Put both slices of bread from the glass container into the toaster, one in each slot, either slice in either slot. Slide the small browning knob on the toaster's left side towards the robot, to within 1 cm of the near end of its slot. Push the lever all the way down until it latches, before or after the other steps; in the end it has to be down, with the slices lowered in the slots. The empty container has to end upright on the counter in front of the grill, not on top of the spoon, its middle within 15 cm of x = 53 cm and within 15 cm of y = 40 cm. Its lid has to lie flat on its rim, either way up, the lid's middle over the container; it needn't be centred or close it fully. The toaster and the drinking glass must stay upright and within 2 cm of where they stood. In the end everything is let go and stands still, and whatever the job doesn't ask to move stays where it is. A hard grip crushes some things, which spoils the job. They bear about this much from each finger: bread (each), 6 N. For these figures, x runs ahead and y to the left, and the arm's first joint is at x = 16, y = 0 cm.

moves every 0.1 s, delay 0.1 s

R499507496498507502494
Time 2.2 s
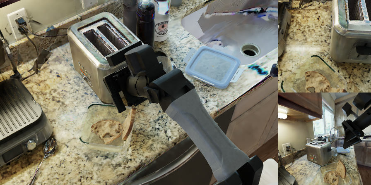C550 R490697409454565560579499561074

R498514492495515504494
R499523487492521505493
R500530486490525505500
R501531489490527505491
R502530490490528505500
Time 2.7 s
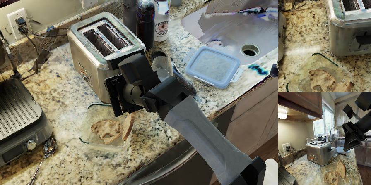C550 R488702404462566564589508545060

R502529489491529506491
R503529488491529506500
R504529488491528505490
R505526490492526504500
R504523493494522503500
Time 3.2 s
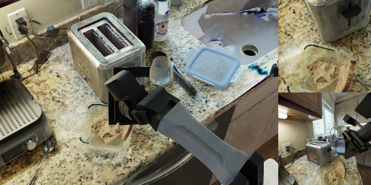C550 R487709400476571567597519514041

R503519496496516502500
R504520496496513500495
R504521495495511499494
R503522494495511498500
R503522494495511498500
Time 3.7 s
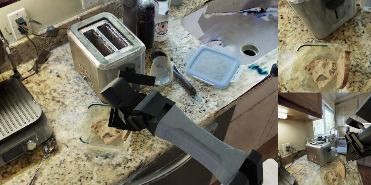C550 R486712398482571568597525498037

R502524494494511498500
R503523495495509498500
R503521496496507497500
R503518497497504496500
R503516498497503495500
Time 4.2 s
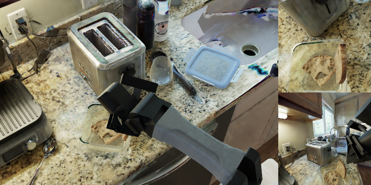C550 R486714397486573567595529489037

R504517498497502494500
R504516498497501494500
R503513498498500496500
R502508499
R501503499
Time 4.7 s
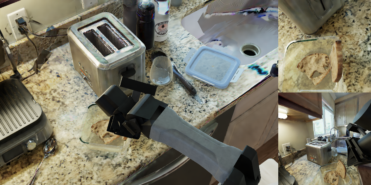C550 R487718397490575565596524487037

hold
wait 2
R505510510506502502500
R510520520513505504500
R515518517512505502500
R521516521514506501500
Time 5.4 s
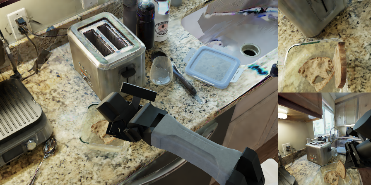C550 R487725400489569572595529487037

R519513526517506503500
R521513522514505501500
R519514519508504497500
R513509520505502497500
R509507519503501498500
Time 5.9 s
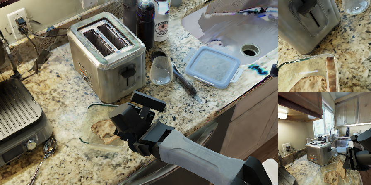C550 R491730409490555583592537487037

R507507513
R504509510
R501508510
R500507510
R501508509
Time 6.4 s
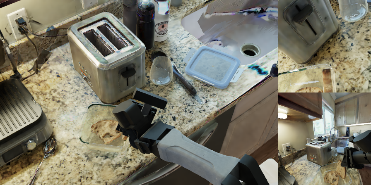C550 R492732414492554584592536486037

R501507509
R501507509
R500507508
R500506505499498499491
R501504503499498499491
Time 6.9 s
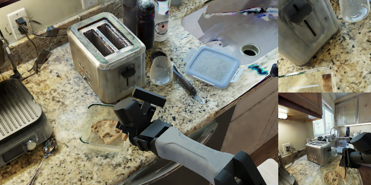C550 R491734417492554584593535486031

R502502503
R501501503
R501501503
R501501503
R501501502
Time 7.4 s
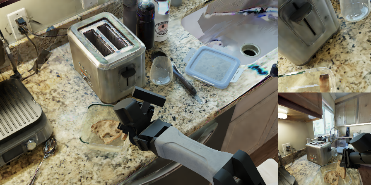C550 R492735417492554584593535487028

hold
R500501500500500500491
R500501500500500500491
hold
hold
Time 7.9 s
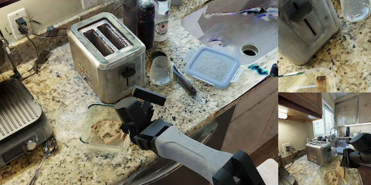C550 R492735417491554583593535487020

hold
hold
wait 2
R500500500500501500491
R500500500500501500491
hold
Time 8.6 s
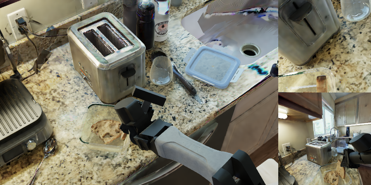C550 R492735417491554583593535487011

hold
hold
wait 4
R501480500
R502462500
R499445502502498501500
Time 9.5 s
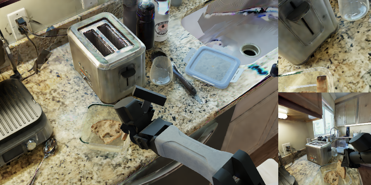C550 R493734416494558581594531485011

R495434505505497503500
R493436506509490500500
R493444506511484497500
R495452504511479493500
R496450503513477492500
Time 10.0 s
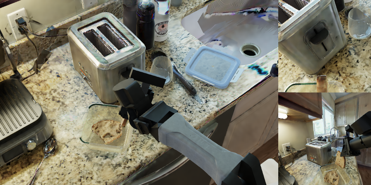C550 R492716418488553584596528496011

R495446505514475493500
R496445506515474493500
R498444519515474493500
R500444529514475493500
R499451536513477494500
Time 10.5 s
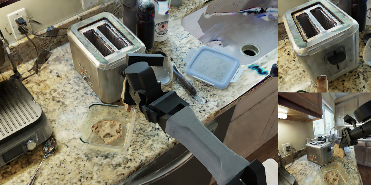C550 R493699425472543586596518522011

R497464536510478494500
R496472534509480494500
R497471534509481495500
R498468533510482496500
R499467531510483496500
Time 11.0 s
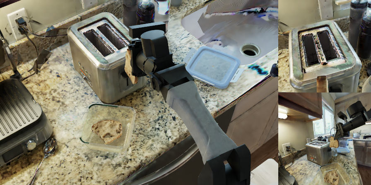C550 R495692443461540583592509539011

R498473520508485497500
R497477515507487497500
R498478513507488498500
R499477514507490498500
R500479512506491498500
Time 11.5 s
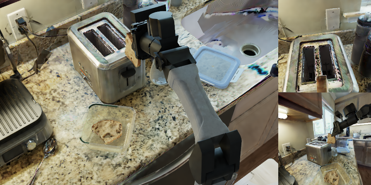C550 R496687452453538580587504549011

R499481510506492499500
R499482508506493499500
R500483506505493499500
R500482506505494499500
R500482506505494500500
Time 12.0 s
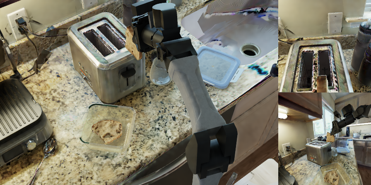C550 R496685456450537578585502553011

R500483506505494500500
R500485503505495500500
R500487501504496500500
R500487499504496500500
R500486499504497500500
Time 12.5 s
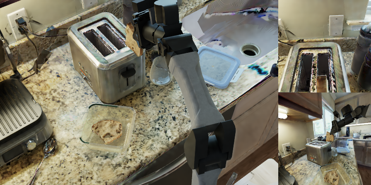C550 R496684458448537577583501555011

R500487499504497500500
R500487499504497500500
R500489499504498500500
R500493499
R500496499
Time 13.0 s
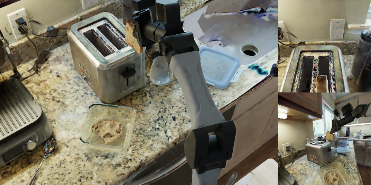C550 R496682458447535577582499557011

R500496499
R500496499
R500496500
R500497499
R501497499
R501498499
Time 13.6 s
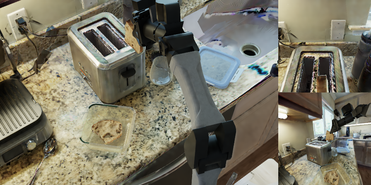C550 R496682458446534577582499557011

R501498499
R501498499
R501498499
R501498499
R501498499
hold
hold
R500498499
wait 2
R492499511502500502500
R484499524504500504500
R476501535505500505500
R478514531500499503500
R474526533497499502500
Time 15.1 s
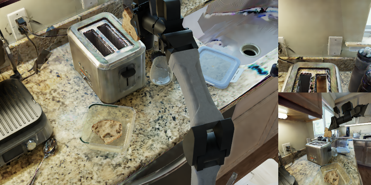C550 R494675465445523581582496557011

R470524536499499503500
R466518540501499505500
R472519530499500504500
R474529528497500502500
R474536529496500501500
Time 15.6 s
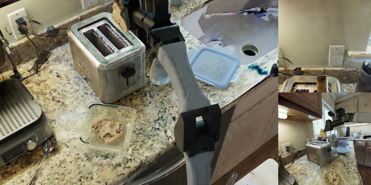C550 R486678477444517581582497557011

R473540531496500500500
R478553524492500497500
R483559516489500496500
R487556510489500495500
R488551507490500495500
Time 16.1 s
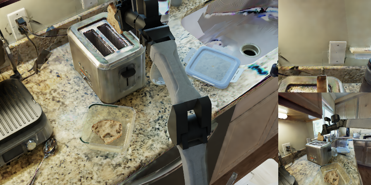C550 R482686484445520581582498557011

R488555506489500495500
R488559506488499494500
R488561506488499494500
R489560506489499494500
R490556506490499494500
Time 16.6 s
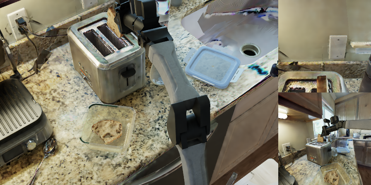C550 R481692484445524580582499557011

R490551506491499495500
R491547505491499495500
R491548504491500495500
R491550505491500494500
R491551504490500494500
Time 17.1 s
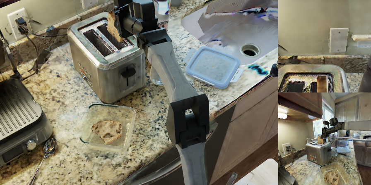C550 R481696485445527579582499557011

R491548504491499495500
R492544504492499496500
R492541503492499496506
R491540503493499496506
R491539503493499496500
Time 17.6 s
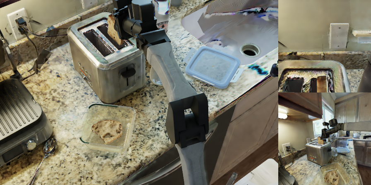C550 R481698485446529579582499557017

R492539503493499496500
R492535503493499497500
R494524502495500498500
R497510500
hold
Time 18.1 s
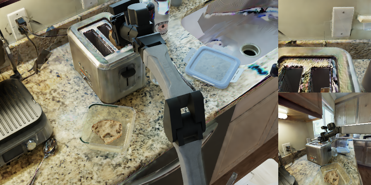C550 R479708486446536576582500557017

R500497498
R500497498
R500497499
R500497498
R500497499
R500497499
R500497499
R500497499
R500497499
R500497499
R500497499
R500497499
R500497499
R500497499
R500497499
R500497499
R500497499
R500497499
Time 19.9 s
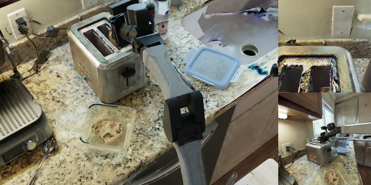C550 R479708486447536577582500557017

R501497500
R501497500
R500497500
R500497500
R500497500
R505484493502500501500
R509471487503500502500
R515470476501500500500
R521473469500500499500
R524482466498500497500
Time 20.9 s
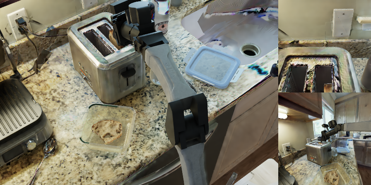C550 R481701478447537576582500557017

R518492479498500497500
R519498481497500497500
R522502478496500496500
R527502471495499495500
R520495481499499496500
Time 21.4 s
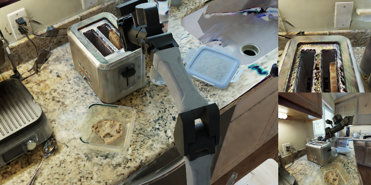C550 R488699465449545573582502557017

R514495478500497496500
R510502472498496494500
R509509464495495493500
R501511464496493492500
R494513464497491492500
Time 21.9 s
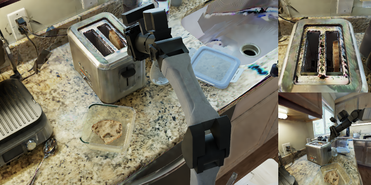C550 R494697451450552569581500559017

R487516464497489491500
R491514478498492493500
R492515480499493493500
R491518476498493493500
R488521467497491491500
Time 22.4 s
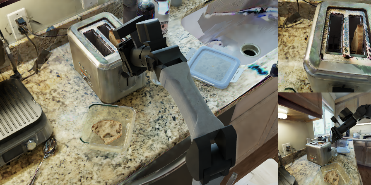C550 R489702437446560560573498568017

R492514479499494493500
R492515481499494493500
R492520478498494492500
R488526470496492490500
R487531474495489488511
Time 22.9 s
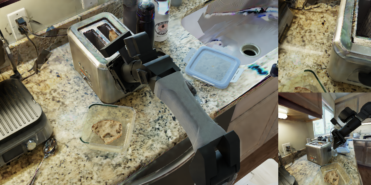C550 R483708423446567550565497576017

R488535480494487487511
R493529492496490489505
R492536499495488488514
R490546502492485485515
R488551504491483484521
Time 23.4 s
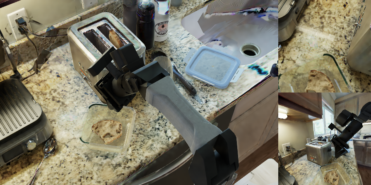C550 R481718415450579536553495584045

R486544508493484487514
R486531510496485491507
R488516509499489495500
R488514508499490497515
R489515507499490497515
